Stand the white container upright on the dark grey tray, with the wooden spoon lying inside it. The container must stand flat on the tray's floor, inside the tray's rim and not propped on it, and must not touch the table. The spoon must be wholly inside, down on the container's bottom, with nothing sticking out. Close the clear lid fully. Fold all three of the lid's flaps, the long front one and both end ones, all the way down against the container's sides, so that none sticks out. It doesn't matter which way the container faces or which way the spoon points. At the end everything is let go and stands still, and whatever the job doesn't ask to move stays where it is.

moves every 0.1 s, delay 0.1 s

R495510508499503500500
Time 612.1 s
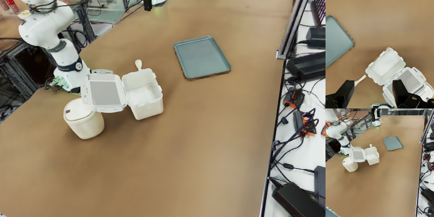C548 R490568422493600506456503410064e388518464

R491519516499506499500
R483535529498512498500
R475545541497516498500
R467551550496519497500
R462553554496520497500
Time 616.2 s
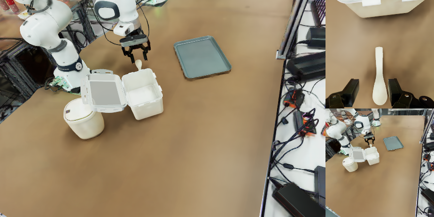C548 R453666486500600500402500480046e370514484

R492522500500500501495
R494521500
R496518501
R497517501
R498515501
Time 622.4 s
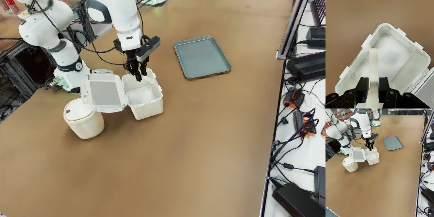C548 R464644428500600503443503418016e371514471

R497496494496500500490
R497496494496500500490
R496496494496500501490
R496496495
R497496497
R498496499
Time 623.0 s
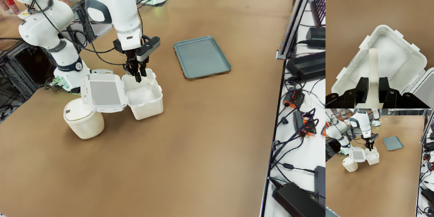C548 R464644426500600501444500417016e371514471

R499496501
R499496502
R499496502
R498497501
R497499501
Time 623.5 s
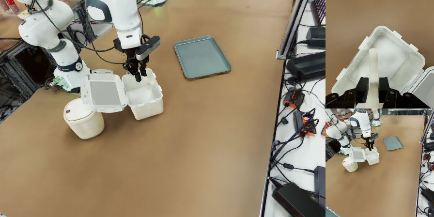C548 R464643426500600499443499418016e371514472

R497500501
R497501501
hold
hold
hold
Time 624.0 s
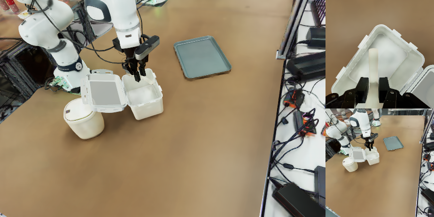C548 R463643427499600499443499418016e370514472

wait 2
R498514499
R496529499
R497543498
R500553498
R503549497
R505552497
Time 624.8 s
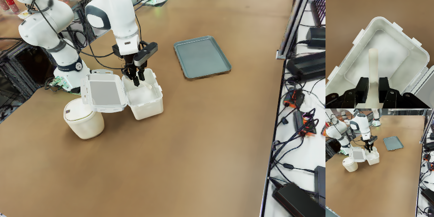C548 R461652427500600499443499418016e373514471

R507550496
R507546496
R506542496
R506537496
R506531496
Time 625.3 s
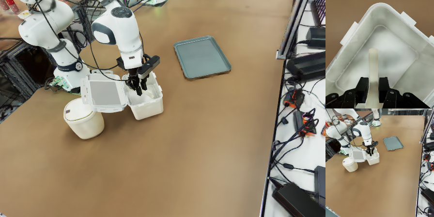C548 R461666427499600500443499418016e383516465

R506527496
R505522496
R505520495
R505519495
R505519495
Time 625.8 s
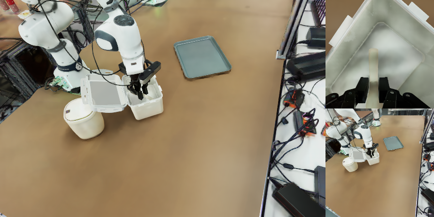C548 R461672427499600500444499417016e389518462

R505519495
R505519496
R505516495
R505513495
R506511495
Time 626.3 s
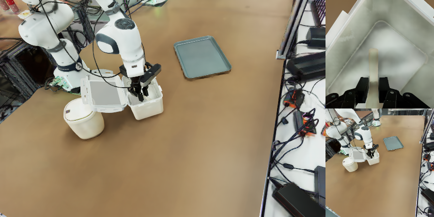C548 R461675428499600500444499417016e391519461

R506510495
R506509495
R506509495
R505509495
R504508496
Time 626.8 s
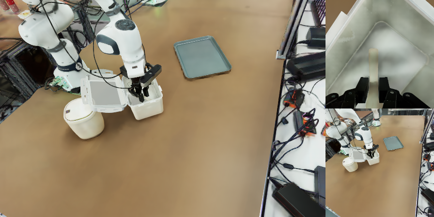C548 R461676427500600500443499418016e392520460

R502505497
R501502498
hold
R499498501
R499498502
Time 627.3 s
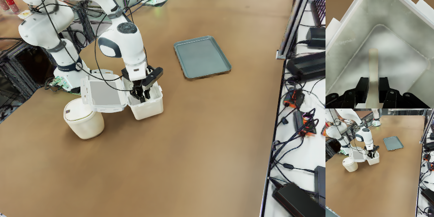C548 R462678426499600500443499418016e395521459

R499498502
R499498502
R499498502
R499498502
R499498502
R499498502
R499498502500500500514
R499498501500500500512
R498498501500500500512
R498498500500500500508
R498498500
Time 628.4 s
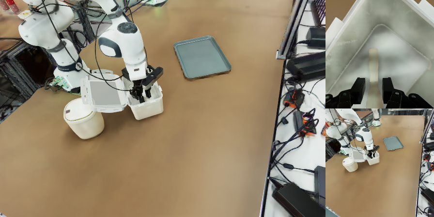C548 R463678426499600500443499418029e395521459

R498498500
R498498500
R498498500
R498499500
hold
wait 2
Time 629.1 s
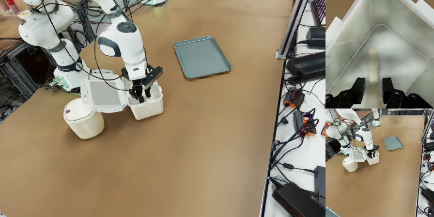C548 R462678426500600499443499418029e393520459

hold
R500477500
R500453500
R501431500
R503417500
R508418502500501498500
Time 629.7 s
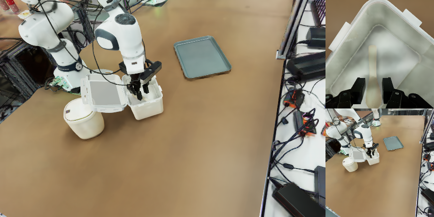C548 R461667426498600499443498418029e386517463

R512425505501503497500
R517449508501511498500
R522471510502519498500
R526490512502524499500
R530501512503526499500
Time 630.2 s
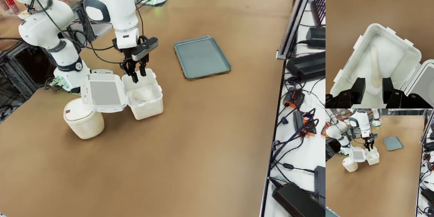C548 R463643426500600497434498425029e370514473

R533504512503527499505
R536506511503528500505
R531507508503520500505
R531508508503518500500
R529508506503517500500
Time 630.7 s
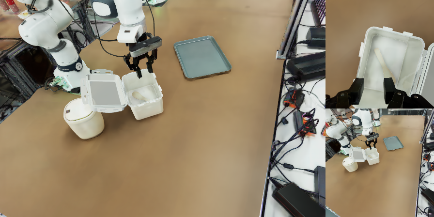C548 R469642430500600497414498449034e372514472

R528507506503517500500
R525507506503512500500
R522509505503509500500
R520512505503507500500
R519514505503506500500
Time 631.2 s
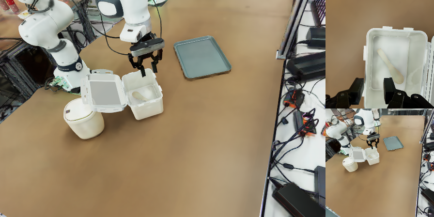C548 R473643431500600497407499464034e376514471

R520516505503506500500
R520515505503505499500
R520513504503503499500
R520510503502502499500
R519508503
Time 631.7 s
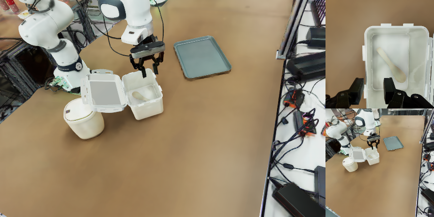C548 R473645431498600498405498469034e378515470

R519507503
R518507503
R515508502
R511507502
R506505500
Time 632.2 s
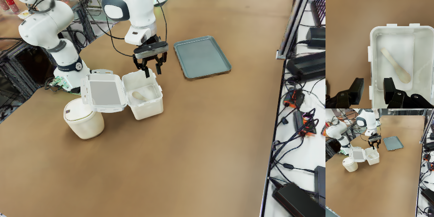C548 R477646432499600499405499470034e381515469

R502501500
R499498499
R497497499
R496497500
R496497500
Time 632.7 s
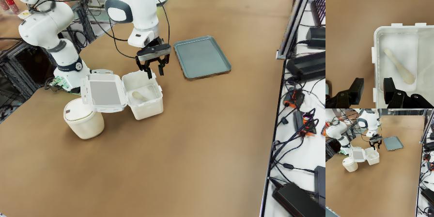C548 R479648432499600500404499471034e383516468

R496497500
R496497500
R496497500
R496497501
R496498501
R496499502
R497500501
R498501501
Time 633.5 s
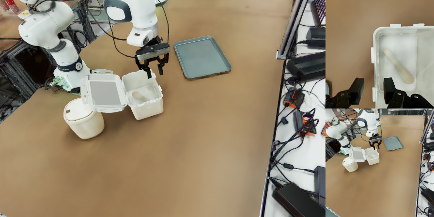C548 R479647432500600499404500471034e382516468

hold
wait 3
R501510499
R501519499
R501531499
R503539498
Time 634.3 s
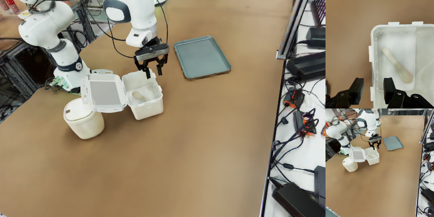C548 R477648432499600500404499471034e382516468

R504537497
R505535496
R506530496
R507526495
R506524495
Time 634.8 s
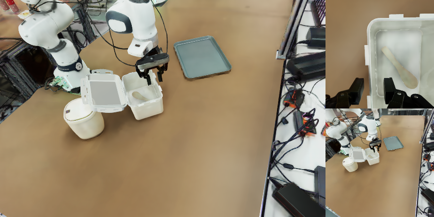C548 R477658433500600501404500471034e387517465

R505521495
R505517495
R504516495
R504516494
R504517494
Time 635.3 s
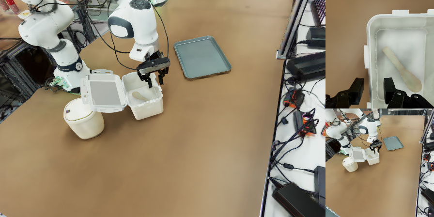C548 R477662433500600501404500471034e390518464

R504518494
R503516494
R503513494
R503511494
R503509494
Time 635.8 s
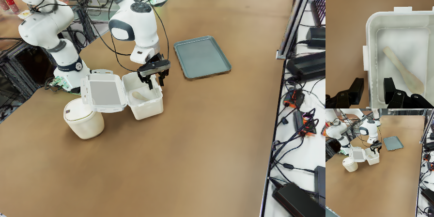C548 R477665433500600502404500471034e392519463

R504508494
R503508495
R503506496
R503503497
R503500498
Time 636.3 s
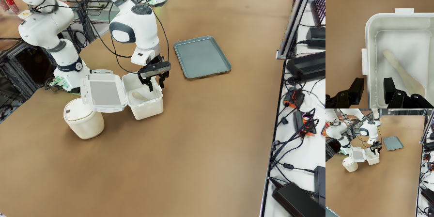C548 R477667432499600500405499470034e394520462

R503498499
R502498500
R501498501
R499499502
R499500502
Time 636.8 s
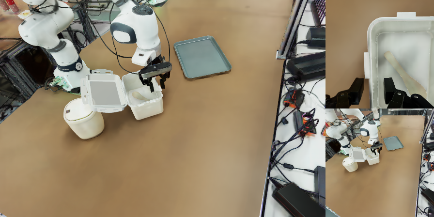C548 R479667431500600499404500470034e394520461

R498500502
R498500501
R498500501
hold
hold
hold
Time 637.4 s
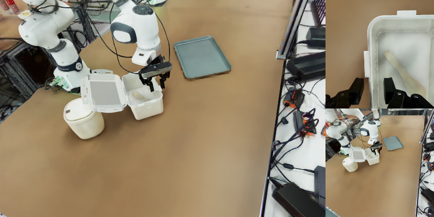C548 R478667432499600500404499470034e394520461

hold
R500499500500500500466
R500499500500500500466
R500499500500500500466
R500499500500500500478
R500499500500500500490
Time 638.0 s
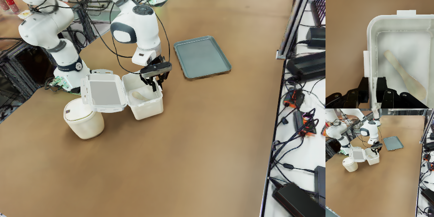C548 R478667432499600500405499470008e394520461

R500500500500500499494
R500500501500500499494
R500500500500500499494
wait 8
R500483501
R500467501
R501451502
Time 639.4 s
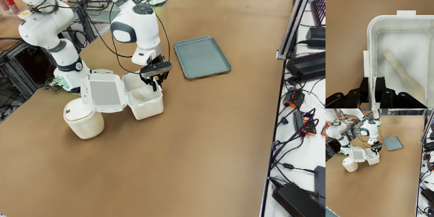C548 R478666431500600499404500470005e393520462

R499440504
R507437514
R516438524
R526455534502499502496
R532471539502500502496
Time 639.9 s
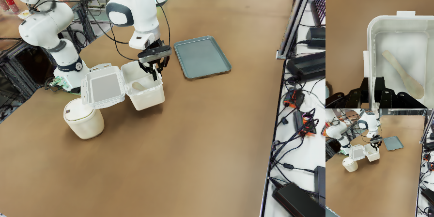C548 R482649433502600498404501471004e385516467

R535485539502501503496
R536493538502501504496
R538497536502501504496
R540499535502501504496
R540500533502501505496
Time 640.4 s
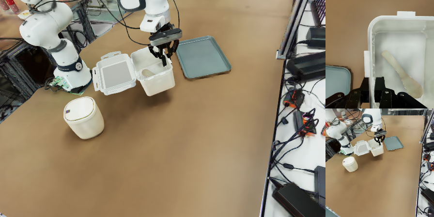C548 R493643448504600499404503471004e387517469

R540500533501501505496
R540499532500501505496
R541499531500501504496
R541499531499501504496
R540499531499501504496
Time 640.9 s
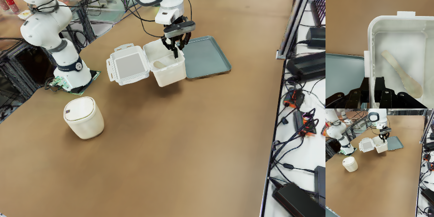C548 R506644461504600501404504472004e397520468

R540499531499501505496
R541499531499501505496
R541499531499501505496
R542500530499501504496
R542500530499501504496
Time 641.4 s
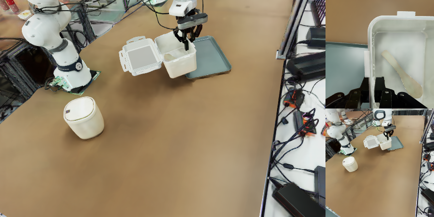C548 R520644474503600501404503473004e407526469

R541500530499501504496
R541500530499501504496
R541500531499501504496
R541500530499501504496
R541501530498502504496
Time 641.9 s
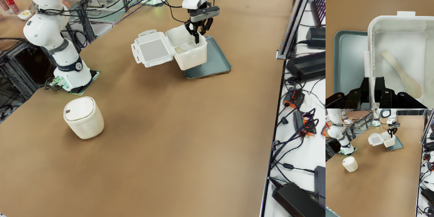C548 R533644487503600501404503473004e418534472

R542503530498502504496
R541504529498502504496
R531503518498502504496
R526511512498502505496
R521516506497502505496
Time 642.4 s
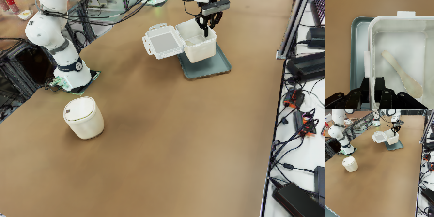C548 R545645500502600502403502474004e429545476

R518519504497501506496
R514515501497501505496
R509514499497501505496
R505513495497502505496
R502511493497502505496
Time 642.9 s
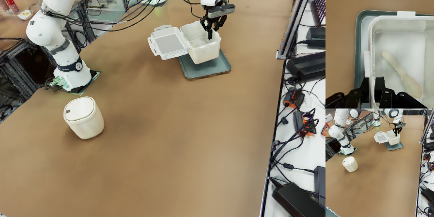C548 R550652504499600501404500474004e435554478

R501509492497502505496
R500508493497501504496
R500508493497501504496
R499508493497501504496
R499508493497501504496
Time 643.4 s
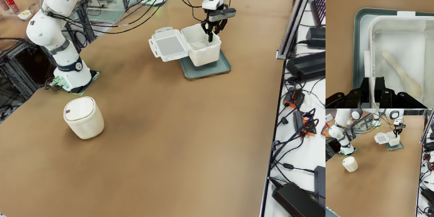C548 R550656504497600501403498474004e437558479

R499505493497501504496
R499502493497501504496
R499500493497501504496
R499498493497501503496
R499498493497501503496
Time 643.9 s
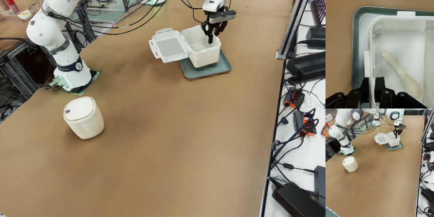C548 R551658504496600501403497474004e438560479

R499499493497501503496
R499499494498501503496
R500499496
R501499498
hold
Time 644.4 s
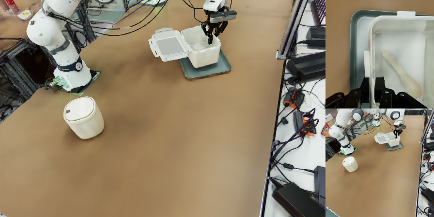C548 R550658502494600499403494475004e439561480

hold
hold
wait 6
R497506498
R495512497
R495515496
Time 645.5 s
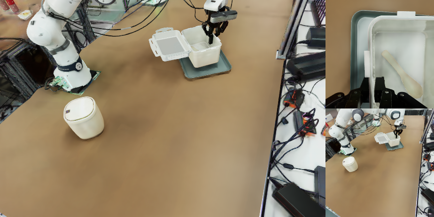C548 R550658502493600498403493475004e439562480

R496517496
R499516497
R500515497
R501514498
R502511498
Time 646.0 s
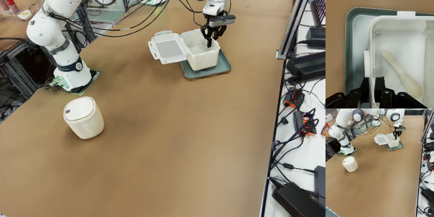C548 R549663502492600498404492475004e439563479

R502511498
R502511498
R502510498
R502508498
R502505498
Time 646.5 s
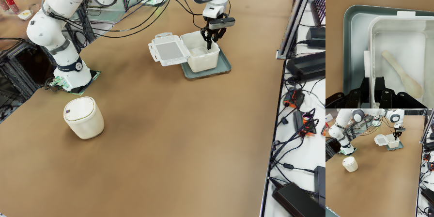C548 R549666502492600498404492475004e440564479

R502504498
R502503498
R501503498
R501502498
R500502499
